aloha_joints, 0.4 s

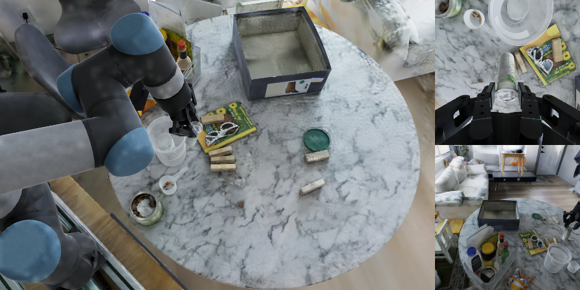R joints -200 -102 122 -122 -99 216, 436 -61 249, 14 -22 -96, 84 54 0, 31. Camera 193 -356 885, 34 30 -89, 66 -75 0
[-3.494, -1.780, 2.127, -2.133, -1.734, 3.776, 0.36]

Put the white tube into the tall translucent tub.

[-3.220, -1.830, 2.286, -2.418, -1.950, 3.874, 0.00]
